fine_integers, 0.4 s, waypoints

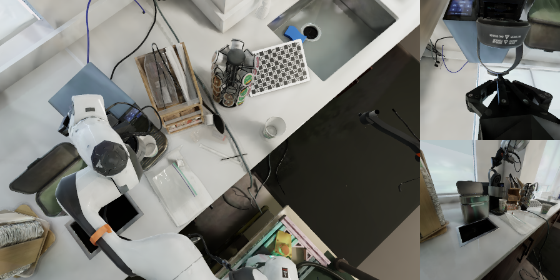R 829 81 455, 77 9 -64, -12 99 0, 0. Camera 395 -52 1188, 14 -13 -98, -66 -75 1
82857,8116,45510,-1401,22571,600,0

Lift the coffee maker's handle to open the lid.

79369,7204,46510,-1440,22505,639,0
